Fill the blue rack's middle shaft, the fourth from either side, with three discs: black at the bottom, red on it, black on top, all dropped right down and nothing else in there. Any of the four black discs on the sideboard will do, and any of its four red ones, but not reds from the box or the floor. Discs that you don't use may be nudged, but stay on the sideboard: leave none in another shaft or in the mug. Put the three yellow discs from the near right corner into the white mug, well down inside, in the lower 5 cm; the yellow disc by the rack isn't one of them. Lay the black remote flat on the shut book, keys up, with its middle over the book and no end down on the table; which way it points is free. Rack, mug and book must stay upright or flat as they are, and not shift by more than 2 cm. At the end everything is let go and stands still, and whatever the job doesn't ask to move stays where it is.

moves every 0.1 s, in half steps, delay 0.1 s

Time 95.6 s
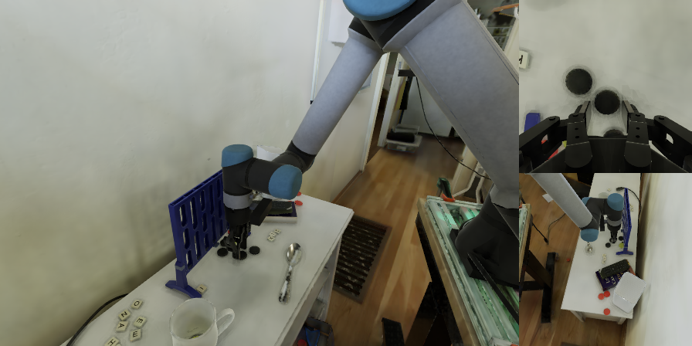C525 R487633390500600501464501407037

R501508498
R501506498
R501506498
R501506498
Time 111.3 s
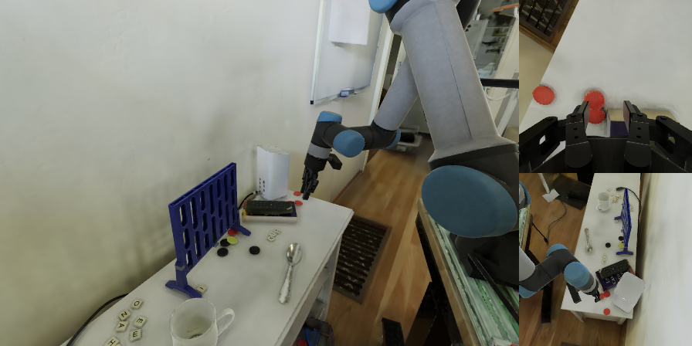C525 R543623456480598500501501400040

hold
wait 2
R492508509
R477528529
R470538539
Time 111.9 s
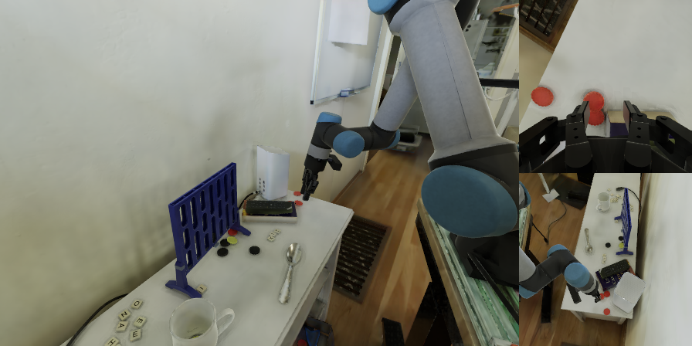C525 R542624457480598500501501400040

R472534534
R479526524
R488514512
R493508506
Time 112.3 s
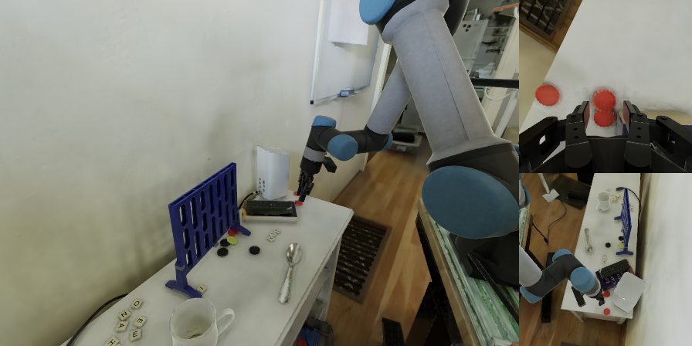C525 R539628461480598500501500400040

R495502502
hold
hold
hold
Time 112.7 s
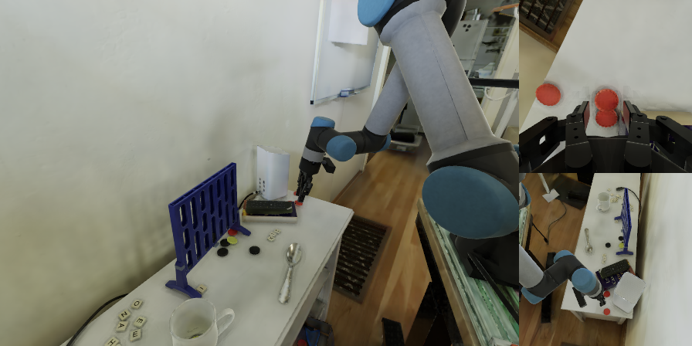C525 R539629461480598500501500400040

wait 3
R500502500
R500504500
R500506500
R500508500
R500508500
R500506500
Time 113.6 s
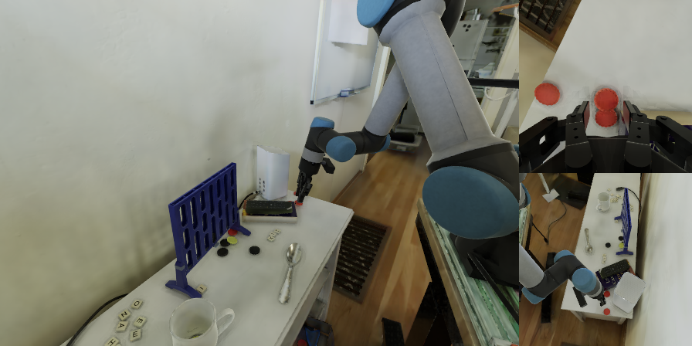C525 R539629461480598500501500400040

R498506499
R497508501
R497508501
R497508501
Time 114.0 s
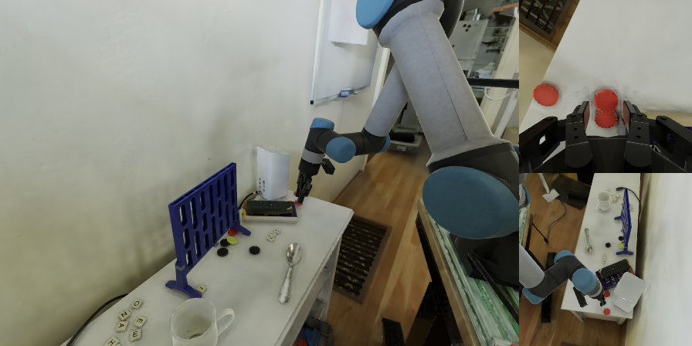C525 R538630461480598500501500400040

R497508501
R498508499
R498508499
R500508500
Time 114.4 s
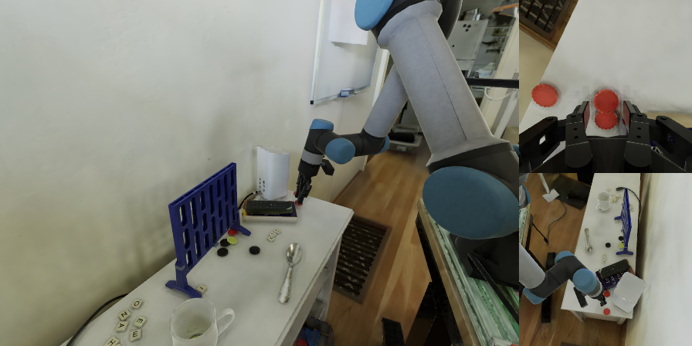C525 R538631461480598500501500400040

R500508500
R499508502
R499508502
R497508501
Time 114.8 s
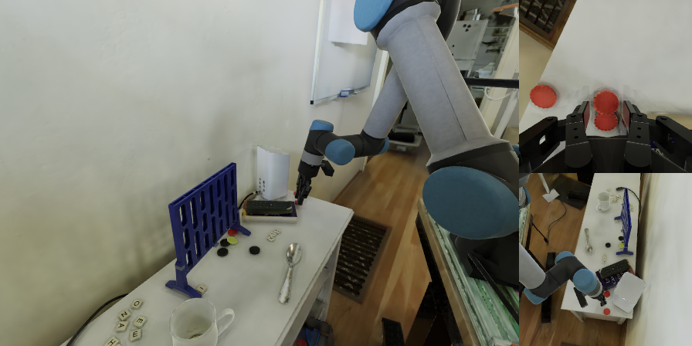C525 R538632461480598500501500400040

R497508501
R497508501
R498508499
R500506500
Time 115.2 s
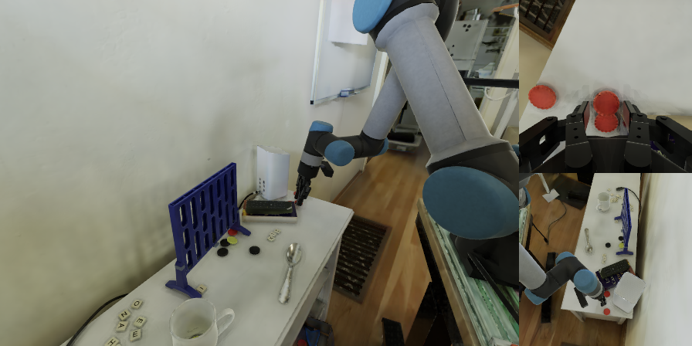C525 R538632461480598500501500400040

R500506500
hold
hold
hold
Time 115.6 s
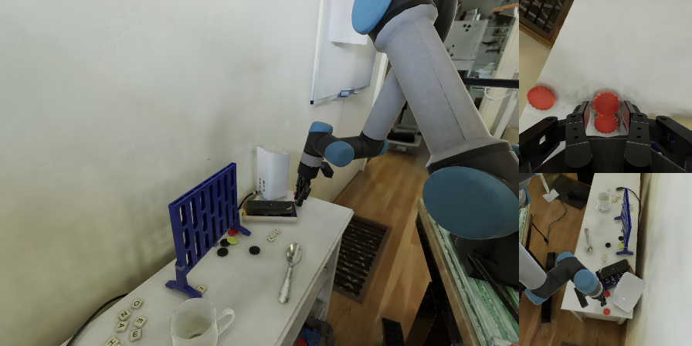C525 R538633461480598500501500400040

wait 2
R500500500500500500460
R500498500500500500460
R500498500500500500460
R500496500
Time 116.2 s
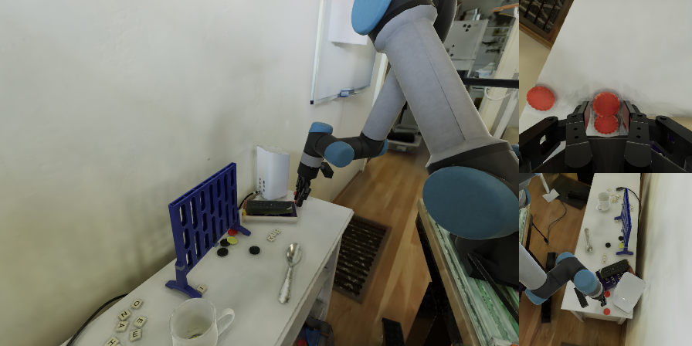C525 R538633461480598500501501400034

R506480492499502502471
R511464485500502504470
R520440448502504516470
R528420414505508528490
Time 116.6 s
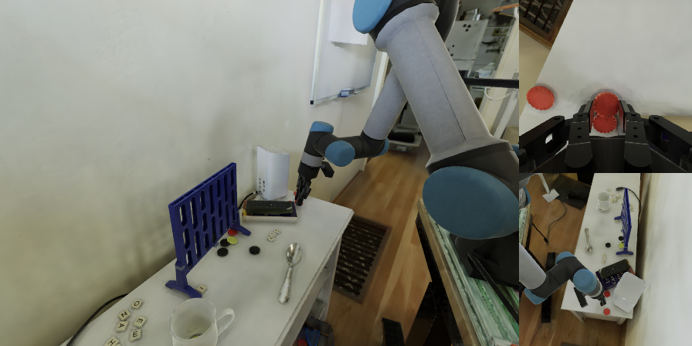C525 R539631460479598500501500400030

R506404389508510538490
R480394374510512548490
R446390372512514553490
R419388374513516556490
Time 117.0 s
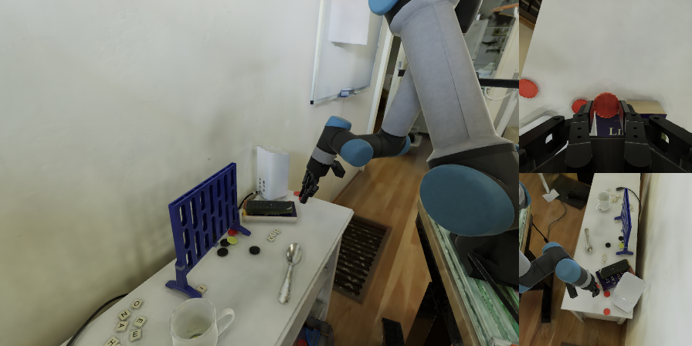C525 R539622449466594504497503400030

R432414406510512543490
R420414407510512543490
R414412405510512543490
R402406397510512548490
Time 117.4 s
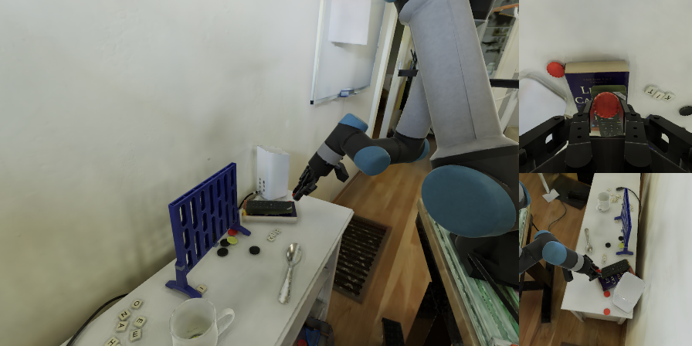C525 R529610435447584511489506401030

R393398389510514552490
R416418412509510541490
R414418407508510543490
R411416403509510545490
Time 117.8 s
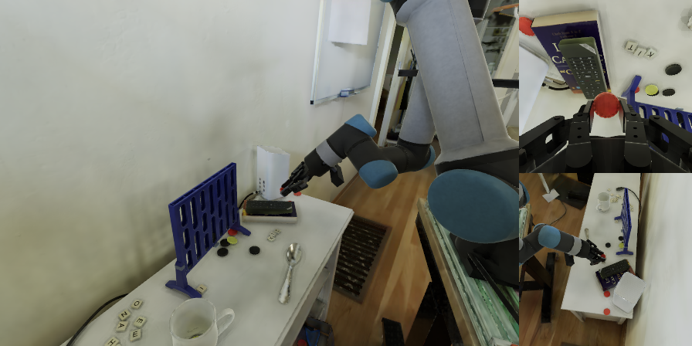C525 R519600425434573517483508402030

R402410393509512550490
R395402385510512552490
R417424408508510543490
R416422406508510543490
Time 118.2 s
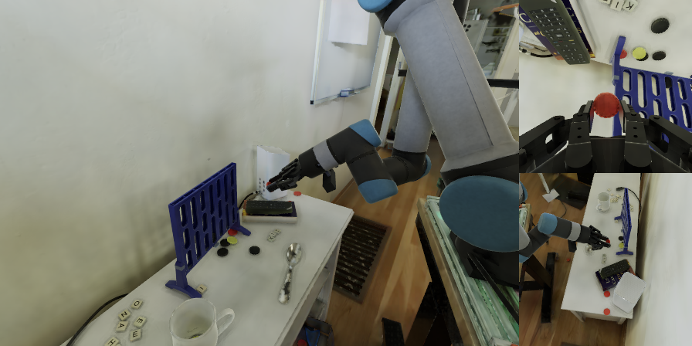C525 R507590413422558524477509403030

R413418402507510544490
R403410396510512548490
R396402388510514552490
R418422411508510543490
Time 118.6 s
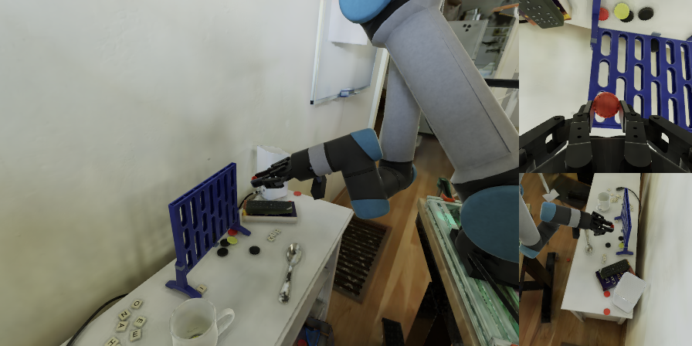C525 R496580402415543530471508405030

R437440428505508535490
R454458445503506528490
R464468456502506520490
R466474462503506519490
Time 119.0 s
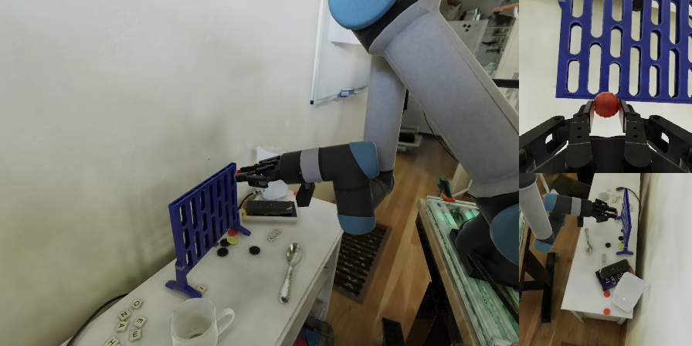C525 R488572392410528534466505406030

R469476465504506517490
R469478465504504517490
R470478468504504517490
R469484471503504519490
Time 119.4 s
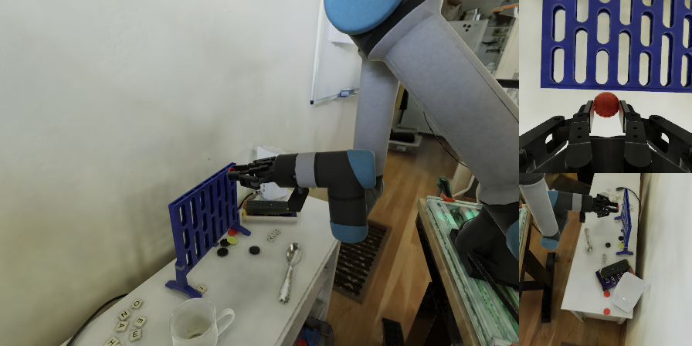C525 R483569388409520537463504407030

R466488477503504519490
R467492481503504519490
R468496484504504517490
R473498486504504515490
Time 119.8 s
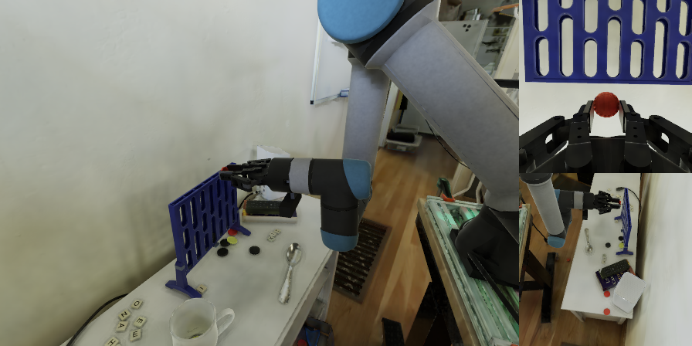C525 R480568385409513539462503408030

R475498492503504512490
R477500499502504510490
R479500504501502509490
R481500505501502507490
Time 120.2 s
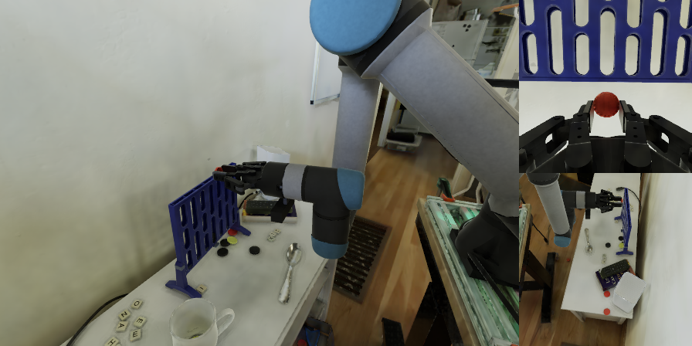C525 R476568384409507540460502409030

R482500506501502507490
R482500506
R484500506
R487500505
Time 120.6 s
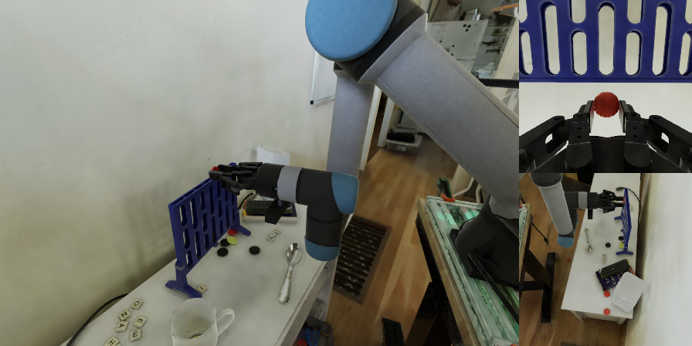C525 R474568385409504541459501409030

R487500505500500504490
R490500504
R490500504
R492500503
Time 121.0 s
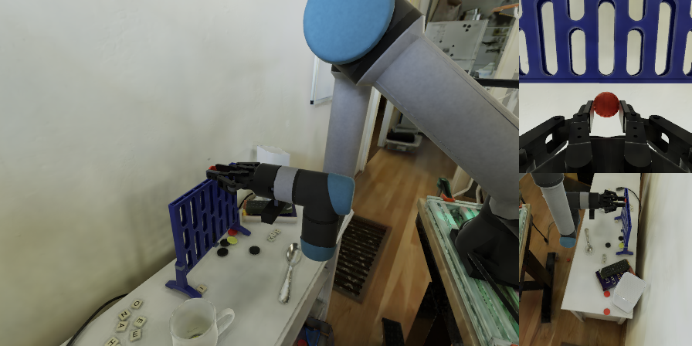C525 R473567386409503541459501409030

R492500503
R492500503501502503490
R492500503
R492500503
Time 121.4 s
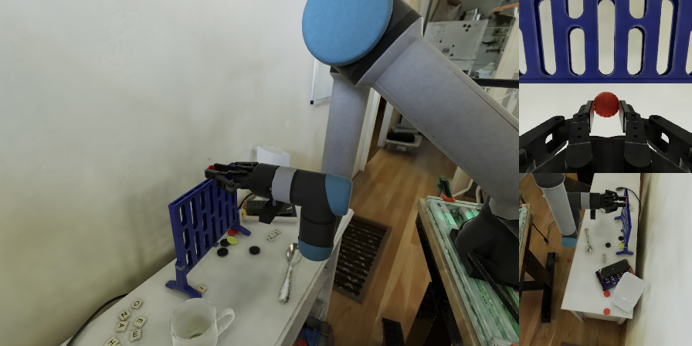C525 R472567386409502542458501409030

R492500503
R492500503
R492500503499500502490
R492502503
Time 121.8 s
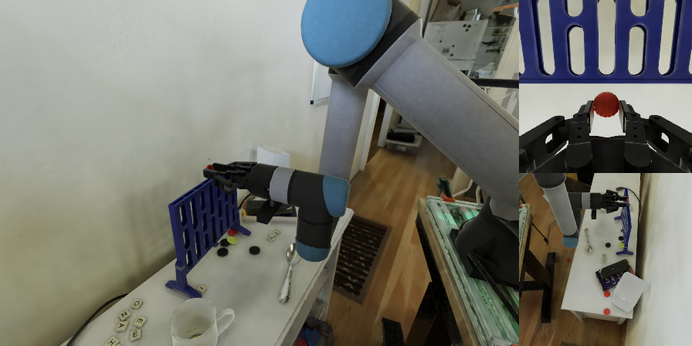C525 R471567387409501542458501409030

R492502503
R493502501
R496502500
hold
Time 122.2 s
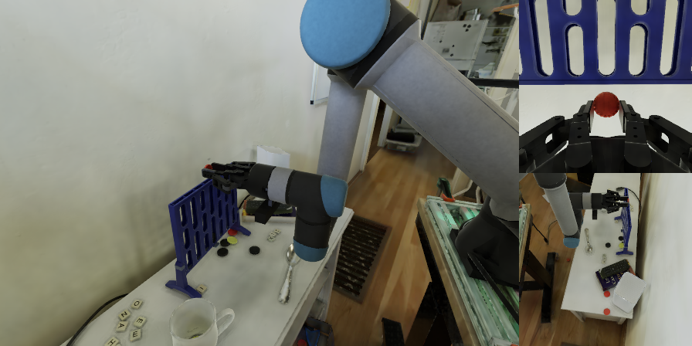C525 R470567387409500542458500409030

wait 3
R498502499
R497504501
R499506502
R499506502
R499506502
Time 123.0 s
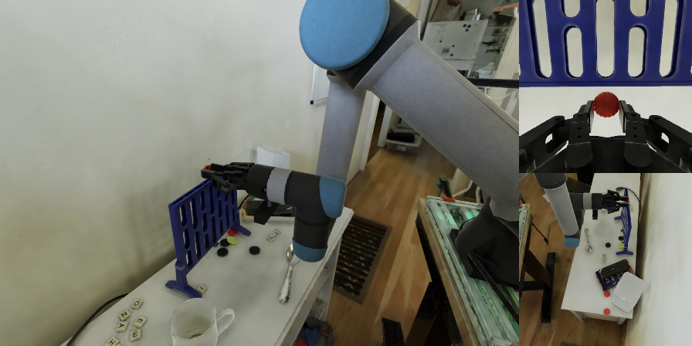C525 R470568387409501542458500409030

R500504500
R500504500
R500506500
R500506500
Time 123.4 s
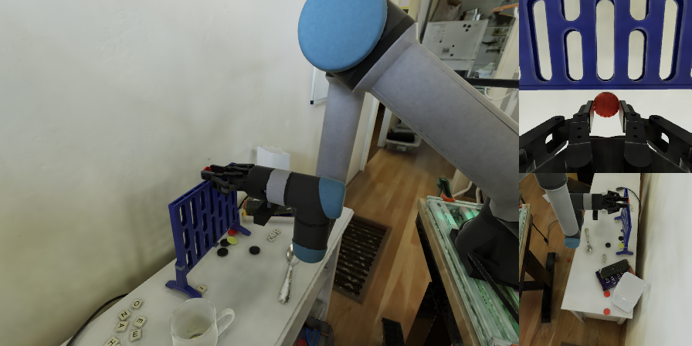C525 R469569387409501542458500409030

R502506501
R502506501
R502506501
R500506500
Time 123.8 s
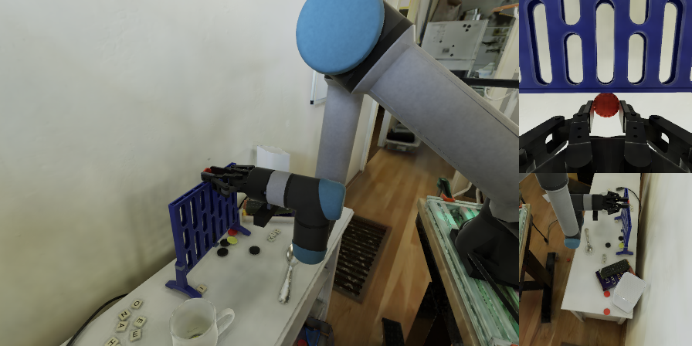C525 R469570387409501542458500409030

R500506500
R500506500
R502506501
R502508501
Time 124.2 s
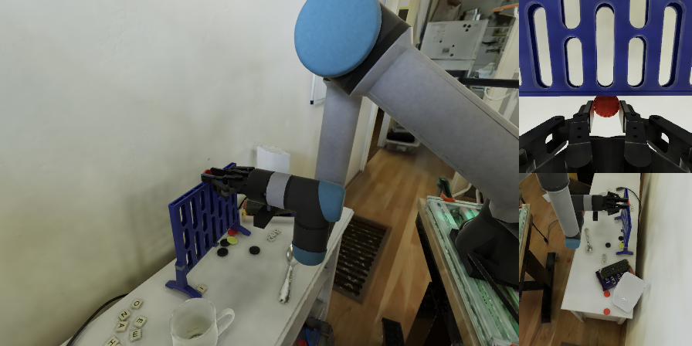C525 R469571387409501542458500409030

R502506501
hold
hold
hold
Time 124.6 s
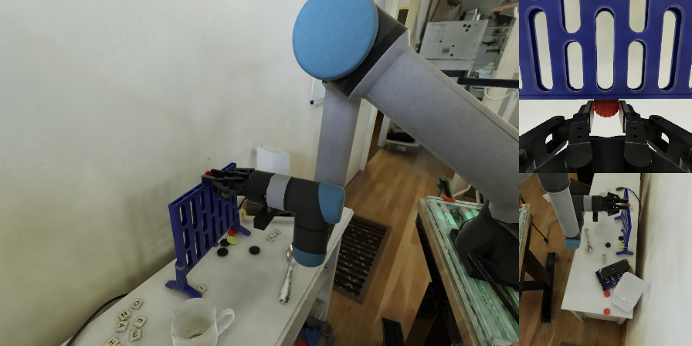C525 R469572387409501542458500409030

hold
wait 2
R499498502501500503514
R499498502501500503513
R500498500501500503513
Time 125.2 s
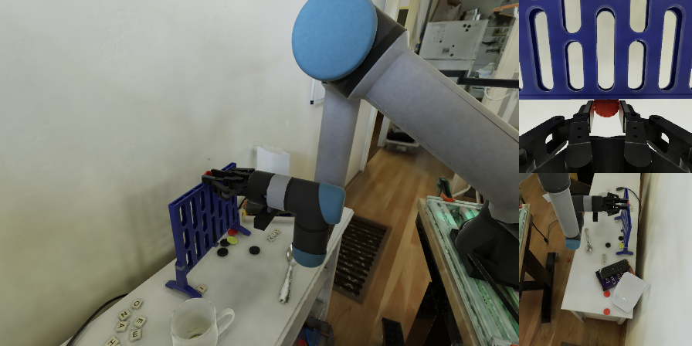C525 R470571387409500542458500409030

R500498500500500500513
R511490494497500497508
R524480489497500492500
R532474486490500478500
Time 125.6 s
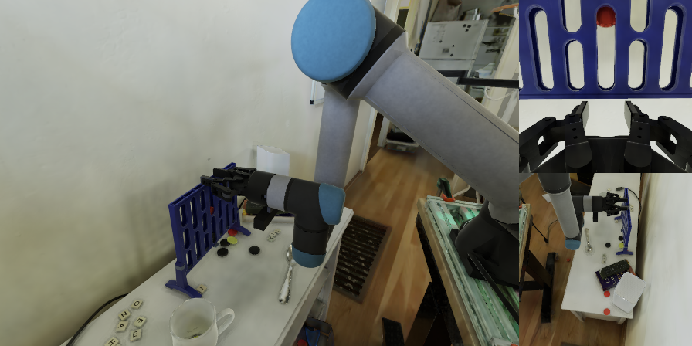C525 R470571387409501542458500409043

R536472483484500465500
R536474483480500455500
R536476483476500449500
R538478483476500444500
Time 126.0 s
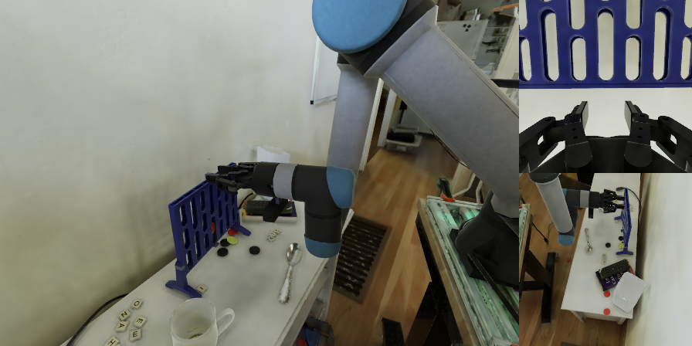C525 R473569385410514542458500409043

R538478482474500443500
R540480482475500441500
R540480482473500441500
R541480480473500441500
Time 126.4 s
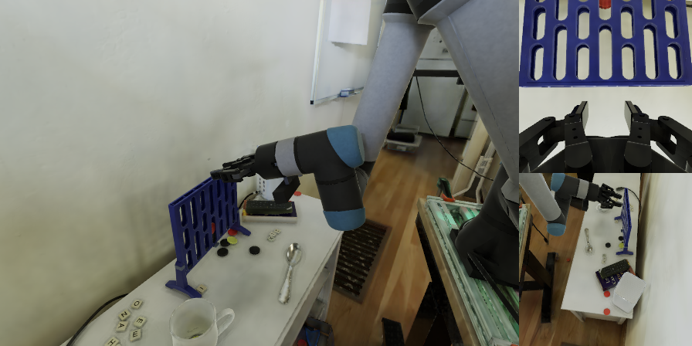C525 R477566384416539539458500409043

R541480480473500441500
R543478481473500441500
R544478479475500441500
R544476479474498443500
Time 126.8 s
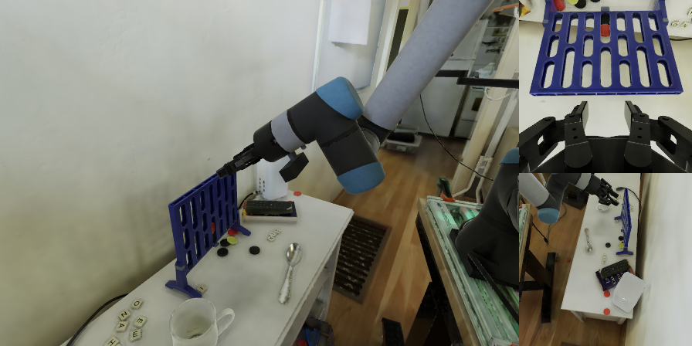C525 R482564382431565532458500409043

R542476479474498443500
R542474479474498443500
R541474480473498441500
R532478486480500455500
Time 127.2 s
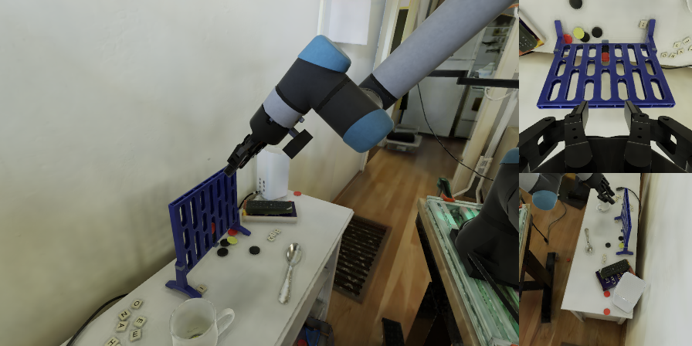C525 R486563380446581524458500409043

R523482488487500470500
R515486491494500484500
R509488495497500492500
R504492495
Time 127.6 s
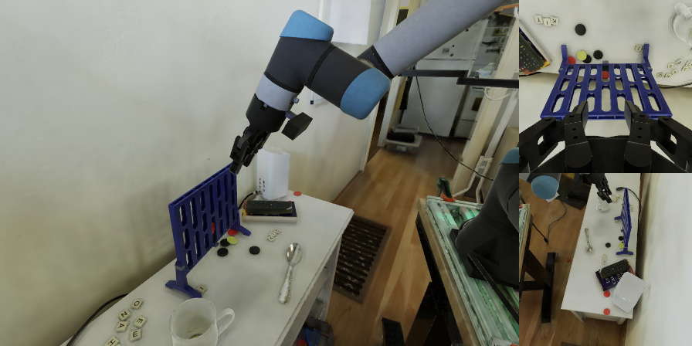C525 R489561379459589518458500409043

R503492497
R501494498
R501496498
hold
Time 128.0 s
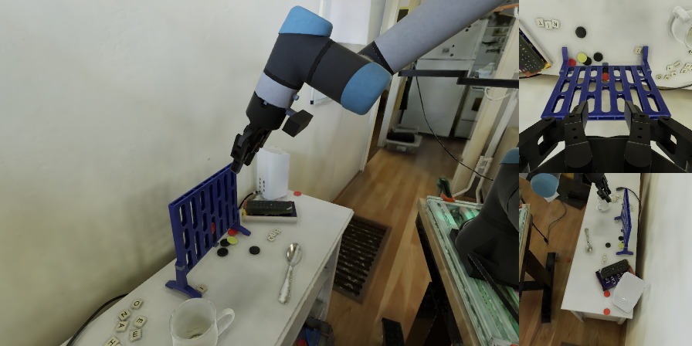C525 R490560378461590518458500409043

hold
hold
hold
hold
R498516506499500497500
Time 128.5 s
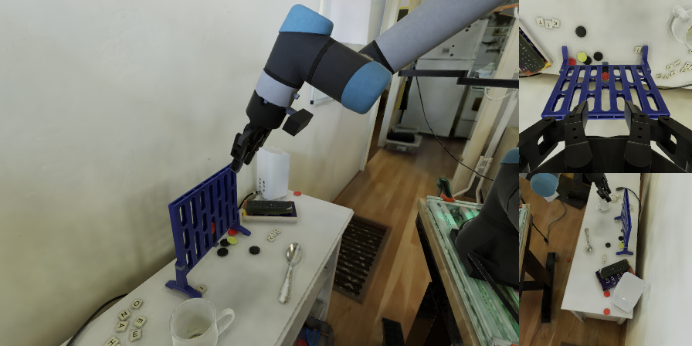C525 R489560378460590518458500409043

R493556521496500490500
R491614542492500477500
R490682563488500467500
R497742579484500456500
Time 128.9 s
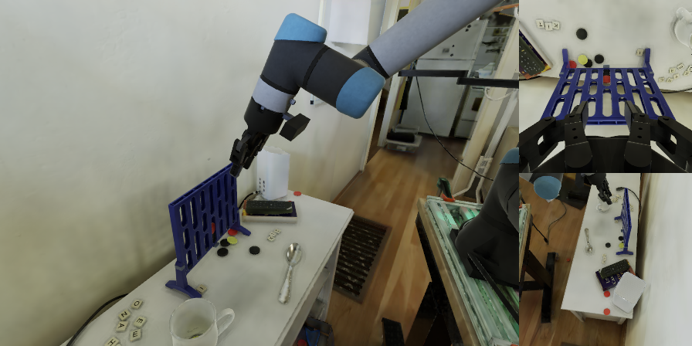C525 R489566380464592517459500409043

R500706565485500463500
R516736565482500460500
R531754561479500456500
R530704547484500467500
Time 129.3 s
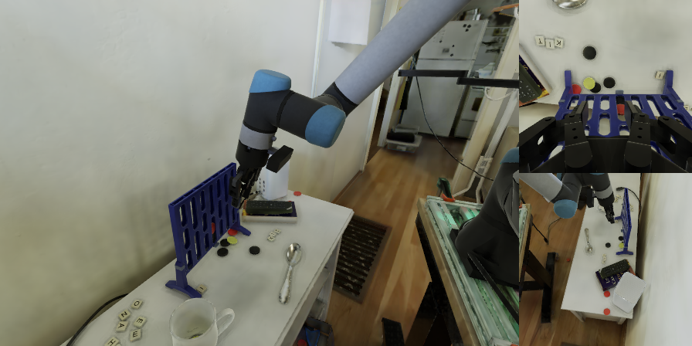C525 R489592388479597511459501409043

R541714541482500466500
R545698532483500469500
R543668523485500474500
R534622517489500480500
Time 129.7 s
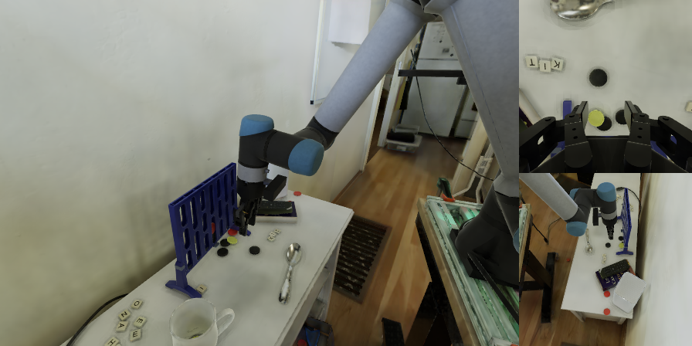C525 R493620394495600503459500409043

R522576509492500488500
R513542505496500494500
R507522503
R506514502
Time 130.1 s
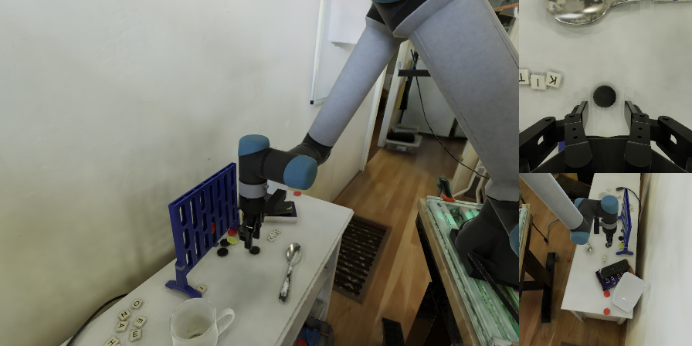C525 R496628395499600500459500409043

R504510502
R504506502
R502504501
hold
